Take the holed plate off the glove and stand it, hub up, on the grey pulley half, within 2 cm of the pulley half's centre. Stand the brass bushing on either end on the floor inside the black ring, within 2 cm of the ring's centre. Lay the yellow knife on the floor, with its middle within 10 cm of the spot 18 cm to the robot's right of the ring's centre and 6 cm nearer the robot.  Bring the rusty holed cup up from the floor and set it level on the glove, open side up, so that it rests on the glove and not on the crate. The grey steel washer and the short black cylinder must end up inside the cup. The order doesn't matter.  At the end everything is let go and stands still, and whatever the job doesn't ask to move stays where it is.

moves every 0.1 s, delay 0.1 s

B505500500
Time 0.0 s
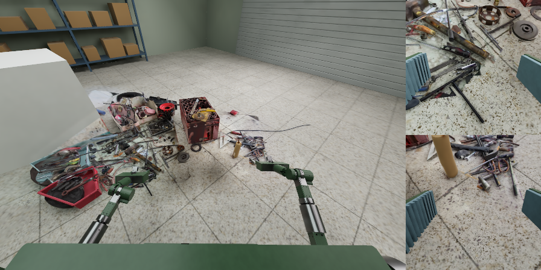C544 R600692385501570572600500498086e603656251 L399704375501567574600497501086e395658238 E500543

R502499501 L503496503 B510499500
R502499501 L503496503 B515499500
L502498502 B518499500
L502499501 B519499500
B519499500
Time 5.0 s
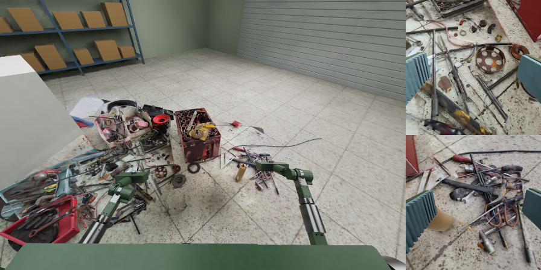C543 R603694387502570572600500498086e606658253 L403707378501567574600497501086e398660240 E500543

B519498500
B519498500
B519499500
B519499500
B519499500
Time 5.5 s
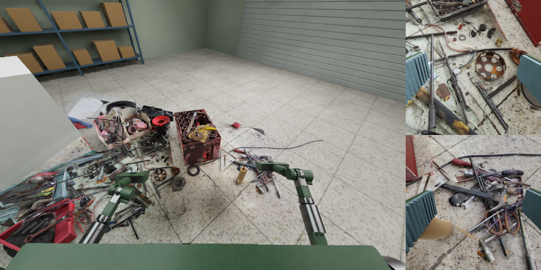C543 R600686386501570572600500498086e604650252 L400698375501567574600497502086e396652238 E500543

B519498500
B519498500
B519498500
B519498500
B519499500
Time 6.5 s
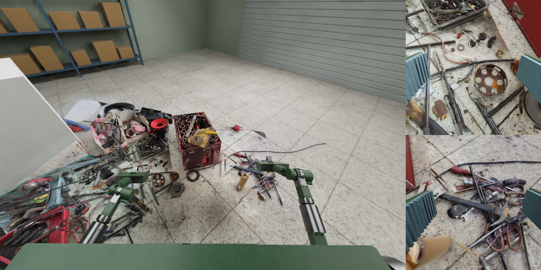C543 R599692387502570572600500498086e602655253 L399704378501567574600497501086e394657240 E500543

B520498500
B520498500
B520498500
B519499500
B519499500
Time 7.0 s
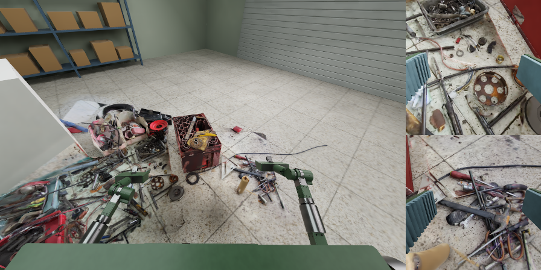C543 R601688388501570572600500498086e604652253 L401701378501567574600497501086e396654240 E500543

B519499500
B519498500
B519498500
B519498500
B519498500
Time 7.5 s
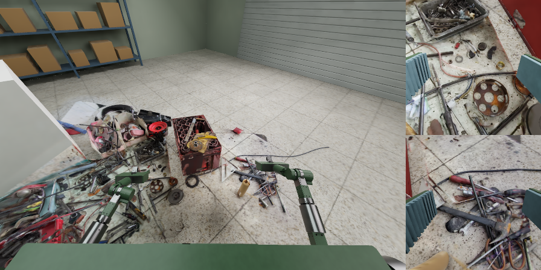C544 R595691385501570572600500499086e600655250 L395704373500567574600497502086e391657236 E500543

B519499500
B519499500
B519499500
B519498500
B519498500
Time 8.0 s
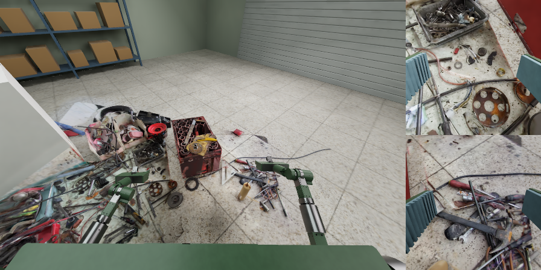C542 R603685391501570572600500499086e608649257 L403697379500567574600497502086e399651241 E500543

B519498500
B519498500
B519498500
B519498500
B519498500
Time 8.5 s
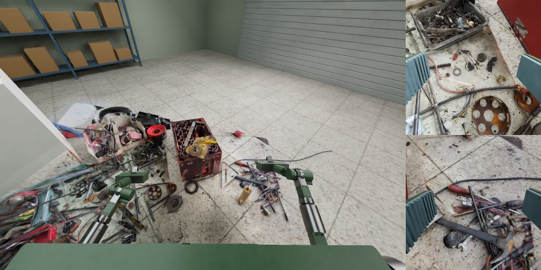C544 R601692385501570572600500498086e604655250 L401704374501567574600497501086e396658237 E500543

B519499500
B519499500
B519499500
B519498500
B519498500
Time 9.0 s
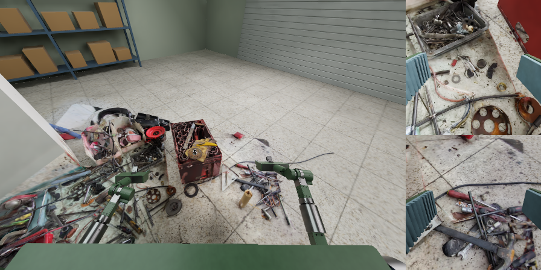C544 R598691384502570572600500497086e601654249 L398703374501567574600497501086e392656237 E500543

B520498500
B520498500
B520499500
B519499500
B519499500
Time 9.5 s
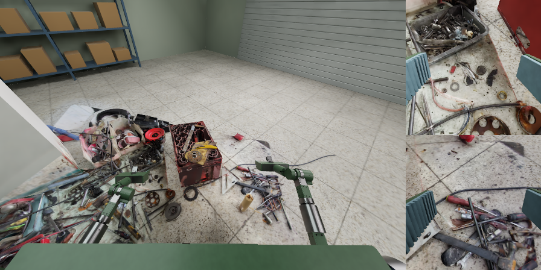C543 R600689389501570572600500499086e605653254 L400701377500567574600497502086e397655239 E500543

B519498500
B519498500
B519498500
B519498500
B519498500
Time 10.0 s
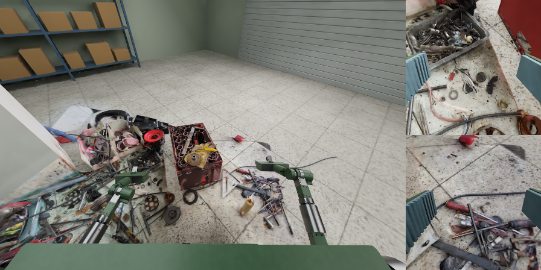C543 R603690389501570572600500499086e607653255 L403702377500567574600497502086e399655240 E500543

B519498500
B519498500
B519499500
B519499500
B519499500
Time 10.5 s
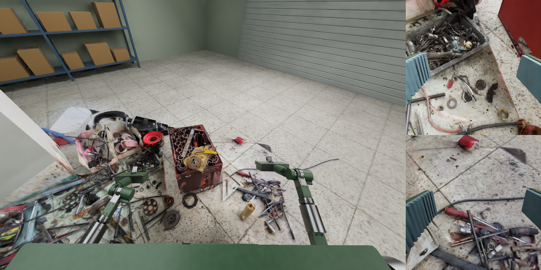C543 R603687391501570572600500499086e608651257 L403700379500567574600497502086e399653242 E500543

B519498500
B519498500
B519498500
B514499500
B509499500
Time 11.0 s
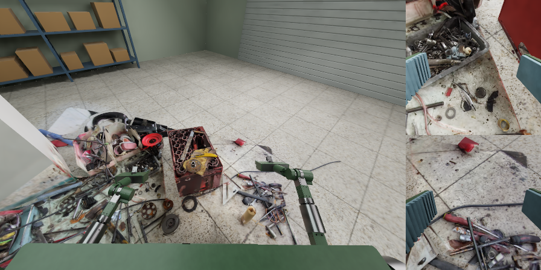C543 R602689388501570572600500498086e606653253 L402701377501567574600497502086e397655239 E500543

hold
hold
hold
hold
R482489500498492499460
R464478501497484497460
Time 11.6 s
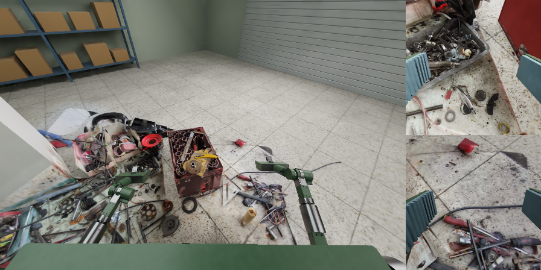C543 R597689385498571570600500504070e605653253 L400702373500567574600497502086e397655235 E500543

R459473503497481497475
R459474502496481497494
R459472503497482496500
R459472503497482496500
R459473502496481497500
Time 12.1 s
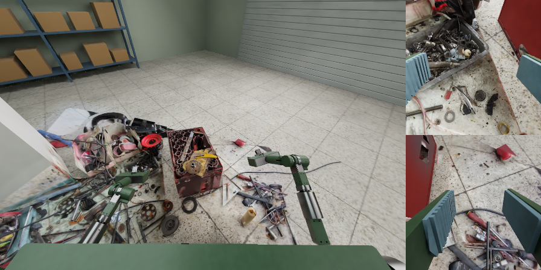C543 R575674386479576562592494538047e608649264 L400702373500567574600497502086e397655235 E500543

R458472503496481497500
R476483502499490498500
R493494502
hold
hold
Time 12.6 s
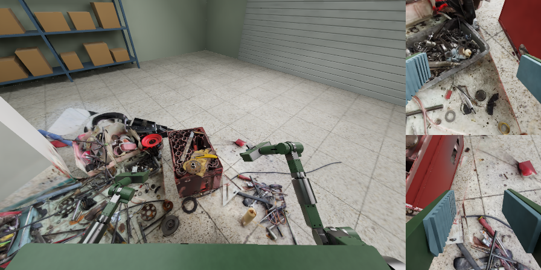C543 R564667386472578556584493553046e606646275 L400702373500567574600497502086e397655235 E500543

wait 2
R497501501499498500500e498499504
R486505505497494499500e492496512
R471506510496489498500e483491523
R456507513495484498500e475486531
R445505513494479497500e469480538
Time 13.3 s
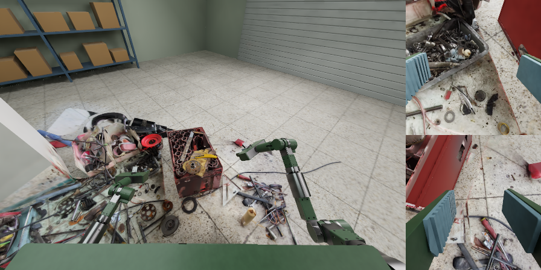C543 R554671390467582546575494566046e600641283 L400702373500567574600497502086e397655235 E500543

R437502510494475496500e465475541
R433498506495473496500e463470541
R434494500495472497500e462467538
R438491495496473497500e463465534
R446490492497475496500e467466529
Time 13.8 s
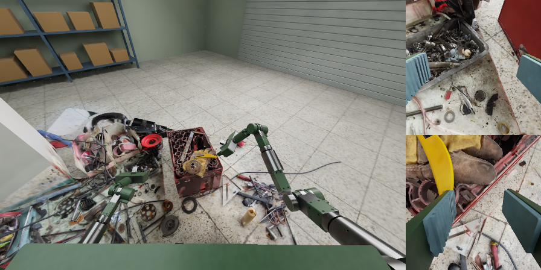C543 R521671391457588518534498594046e583628302 L400702373500567574600497502086e397655235 E500543

R457490491497478496500e472469524
R469491491498484498500e479475517
R482494494499491499500e488486509
R493498498499496499500e494493504
hold
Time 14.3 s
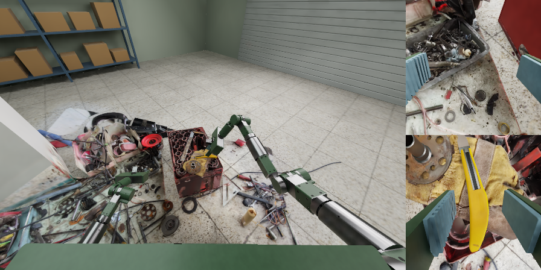C543 R507668387458591504510500600046e573617310 L400702373500567574600497502086e397655235 E500543

hold
hold
hold
R499506501
R498512501501499501500
R498510500
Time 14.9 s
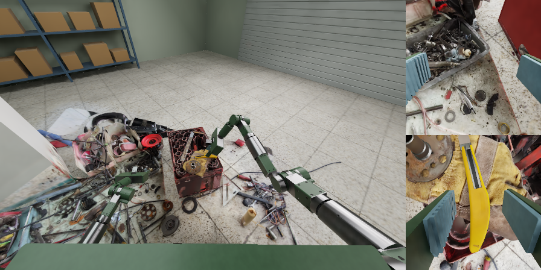C543 R507670387458591504508500600046e572616310 L400702373500567574600497502086e397655235 E500543

R499511500
R500513500
R500514500
R500513500
R499509500
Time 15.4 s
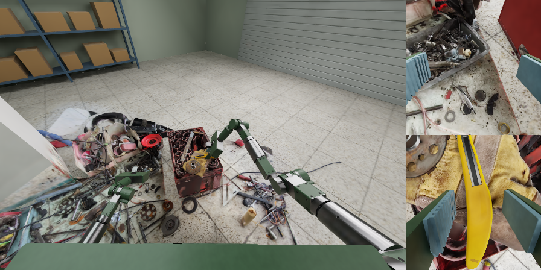C543 R507675388458590504508500600046e572617309 L400702373500567574600497502086e397655235 E500543

R499506500
R500503500500500500460
R500501499500500500460
R500500500500500500470
R500500500500500500474
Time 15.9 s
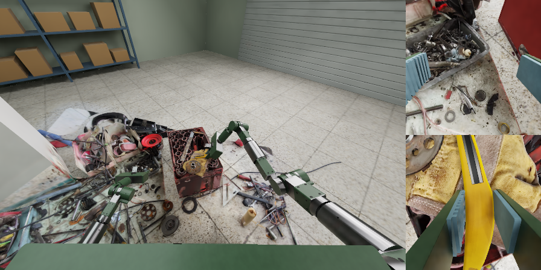C543 R507678387458590504508500600026e572618309 L400702373500567574600497502086e397655235 E500543

R500500500500500500474
R500500500500500500474
R500488500
R500476500
R505472483e501513489
R510473466e505527478
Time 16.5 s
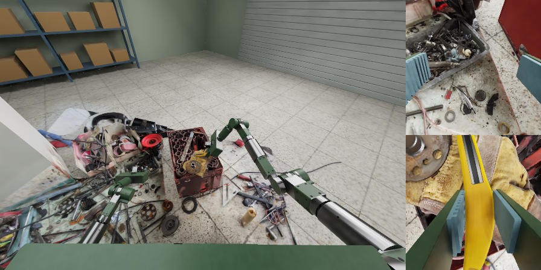C543 R506669385457590505508499600026e572620307 L400702373500567574600497502086e397655235 E500543

R511477458
R512476459
R512475459
R512475459
R511475459
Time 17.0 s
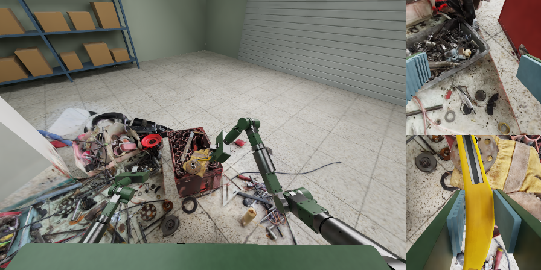C543 R513655363457590504508499600026e576631297 L400702373500567574600497502086e397655235 E500543

R511474460
R511474460
R512474460
R507486477
R501497494e506500501
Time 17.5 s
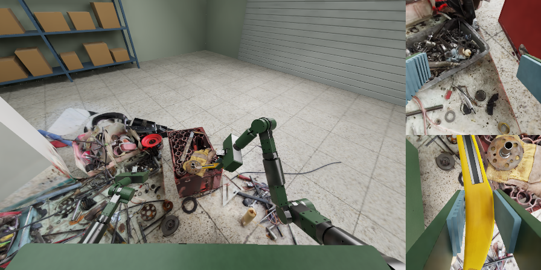C543 R518643344457590503507500600026e577636291 L400702373500567574600497502086e397655235 E500543

Re506499503
hold
hold
hold
R499505500e501501499
R496517502499500501490e502506492
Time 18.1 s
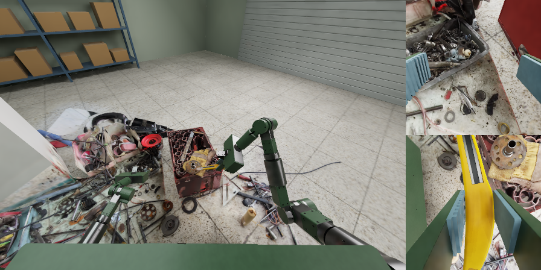C543 R518643344457590504508500600026e579637289 L400702373500567574600497502086e397655235 E500543

R492534503e503512484
R490551501499500502490e505517475
R489566498498500503490e506521467
R490579493498501502490e507522462
R492587486e508522457
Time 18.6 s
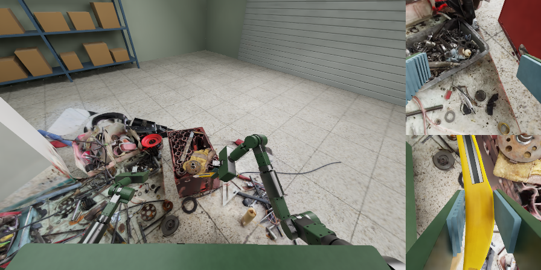C543 R512672344454589502508502600026e581645277 L400702373500567574600497502086e397655235 E500543

R496593478e508521453
R499596469e508518452
R503593462500501499490e509516452
R506586457500501498490e508512454
R508576455500500497490e506509460
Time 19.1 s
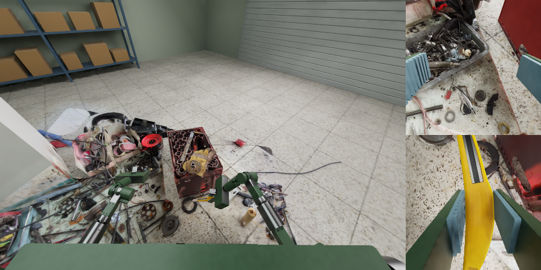C543 R512720329455589503509501600026e585653255 L400702373500567574600497502086e397655235 E500543

R509562458500499497490e505506466
R508545467e504504475
R505526480500499499490e503502485
R502509492e501501495
R500502498
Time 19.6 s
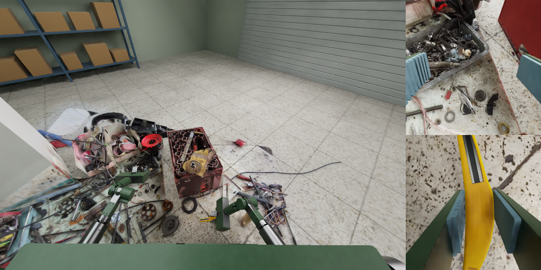C543 R515740314457590502507501600026e587656242 L400702373500567574600497502086e397655235 E500543

hold
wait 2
R500506501
R501512502
R500510501
R500509501
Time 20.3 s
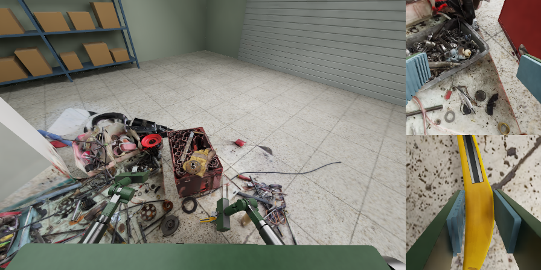C543 R516744314458591502508501600026e587655243 L400702373500567574600497502086e397655235 E500543

R500512500
R500512500
R499508500
R500505500
R500502500500501500516
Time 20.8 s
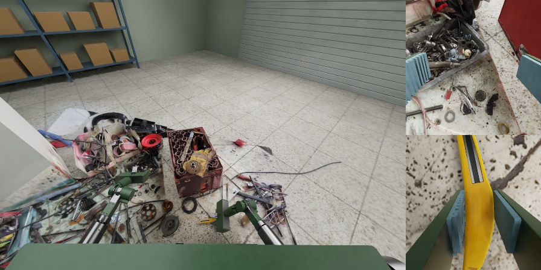C543 R516749315458591503508501600026e586655244 L400702373500567574600497502086e397655235 E500543

R500501500500501500516
R500500500500500500511
hold
hold
hold
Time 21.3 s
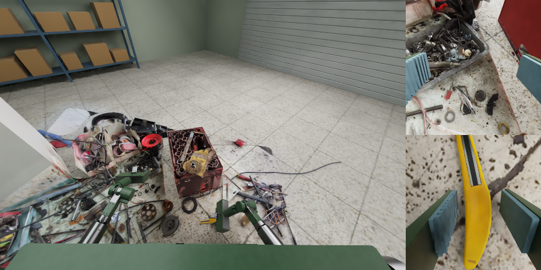C543 R516749315458591503508500600042e586655243 L400702373500567574600497502086e397655235 E500543

R500485500
R500470500
R502458498500506500518
R504450495500513499518
R504447493500515499505
R504447493500515500500
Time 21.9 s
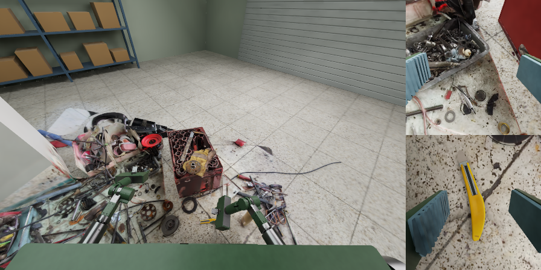C543 R517725314459591510524500597060e586656235 L400702373500567574600497502086e397655235 E500543

R504446494500515500500
R504446494500515500500
R502470496501508500500
R500493498
hold
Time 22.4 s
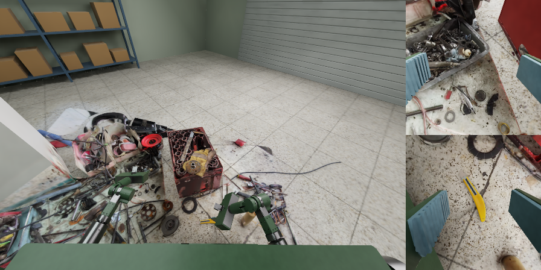C543 R518706312462591517542500591060e584655226 L400702373500567574600497502086e397655236 E500543

hold
hold
L498502501499499499500e500500502
L494509501497495497500e501500506
L488518502494491495500e502500512
L483526502491487492500e503499518
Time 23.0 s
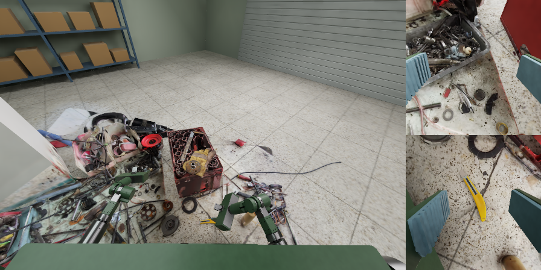C543 R518706312462591517541500591060e584655226 L399705373499570572600494507086e397655238 E500543

L479530501489482490500e503498524
L478533499487479488500e504497527
L478535497486476487500e505496531
L479535494485473487500e506494533
L483533491485472487500e506493534
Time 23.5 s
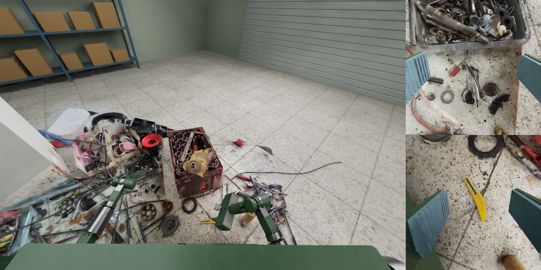C543 R518706312462591517541500591060e584655226 L386724371490587548583480553086e399653253 E500543

L488530488485471487500e506492534
L492527486485471487500e506490534
L498522484485472489500e506489533
L503517484486473490500e505489530
L506512485487476491500e505489528
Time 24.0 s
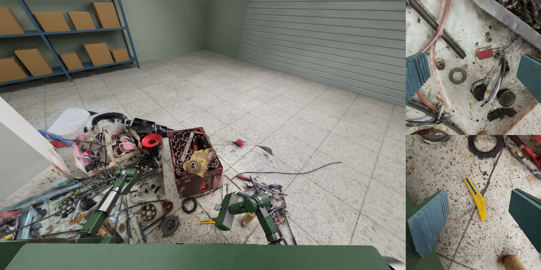C543 R518706312462591517541500591060e584655226 L383738362493598517538487592086e402649269 E500543

L508509486488480493500e504489524
L509505489490483495500e503491520
L507503491493488496500e503493514
L505501495496494498500e502496508
L502500498498497499500e500498504
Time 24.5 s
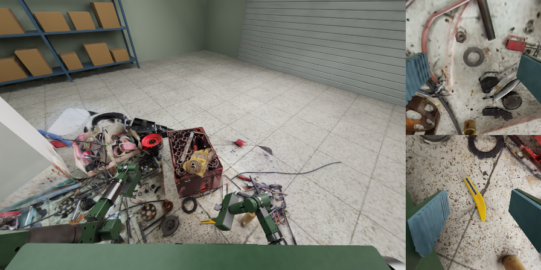C543 R518706312462591517541500591060e584655226 L386741356500600500510500599086e404645278 E500543

hold
hold
hold
hold
L500502501500500500460
L500504501500500500460
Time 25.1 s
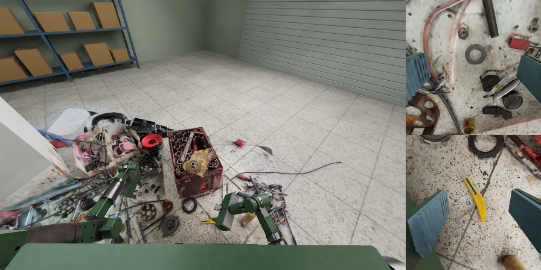C543 R518706312462591517541500591060e584655226 L387741356500600499510501600078e404644279 E500543

L500504501500500500473
L500503501500501500491
L500503501500501500495
L500504501
L500504501
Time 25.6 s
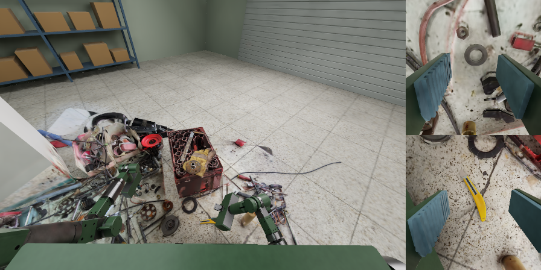C543 R518706312462591517541500591060e584655226 L387744356501600499510501599044e403644280 E500543

L500504501
L500503501
L500503501
L500503501
L500504500
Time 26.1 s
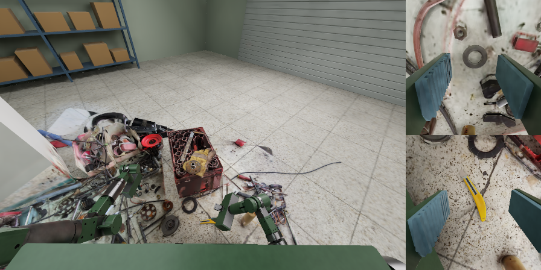C543 R518706312462591517541500591060e584655226 L387746357501600499510501599044e403643281 E500543

L500504500
L500504500
L500504501
L500504501
L500503500
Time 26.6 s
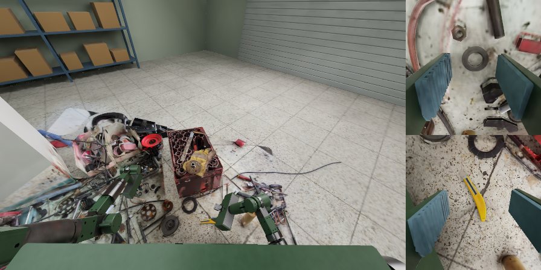C543 R518706312462591517541500591060e584655226 L387748357501600499510501599044e403642282 E500543

L500503500
L500504500
L500504500
L500504500
L500503501
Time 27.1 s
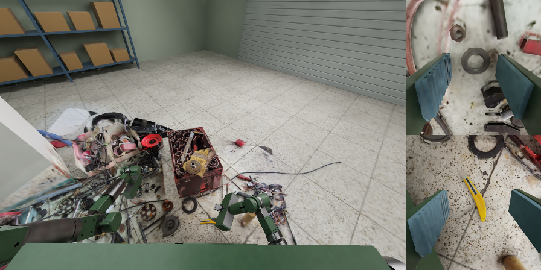C543 R518706312462591517541500591060e584655226 L387750356501600499510501599044e402642283 E500543

L500503501
L499503500
L499503500
L500503500
L500503501
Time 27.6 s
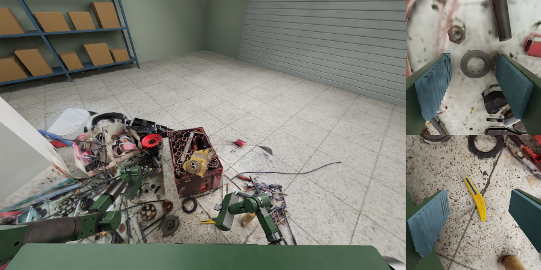C543 R518706312462591517541500591060e584655226 L387751356501600499510501599044e402641284 E500543

L500503501
L500500500
L500500500
hold
hold
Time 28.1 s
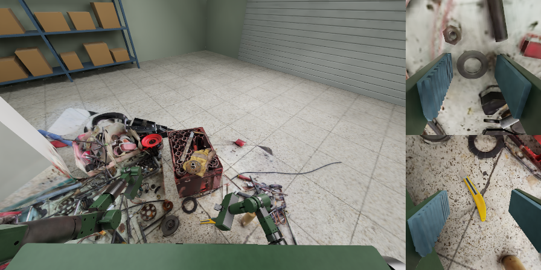C543 R518706312462591517541500591060e584655226 L387751357501600499510500599042e402641285 E500543

L500500500499500500460
L500500500499500500460
L500500500500500500472
L500500500500500500472
L500500500500500500472
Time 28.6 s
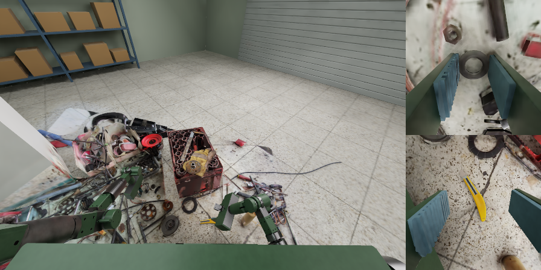C543 R518706312462591517541500591060e584655226 L387751357501600499510501599028e402641284 E500543

L500484500
L500468500
L505475493500508500490
L510487487500517500490
L507496489499511500490
